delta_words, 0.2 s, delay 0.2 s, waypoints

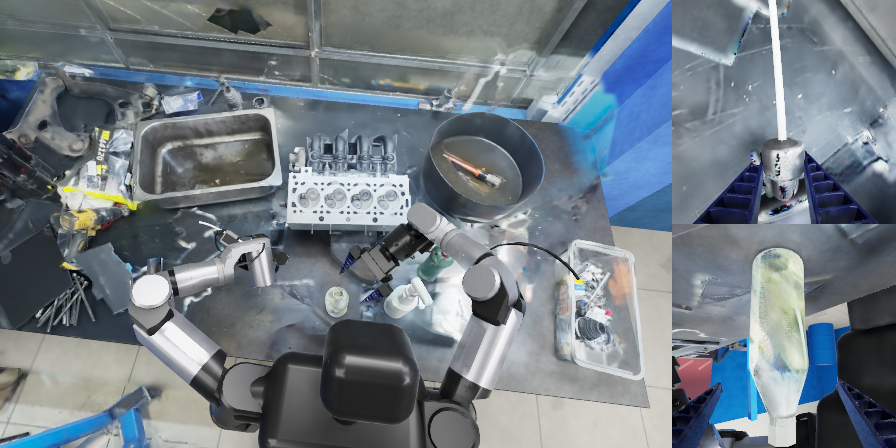R 64 1004 231, -67 57 -47, 58 0 -82, 103. L -266 1108 384, -33 83 45, 52 -23 82, 35. Camera 1165, 1 92 39, 100 -1 0

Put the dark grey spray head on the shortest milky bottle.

R right 0 tipaway 0 open 1 L right 24 up 6 near 5 tipnear 5 tipright 3 close 35
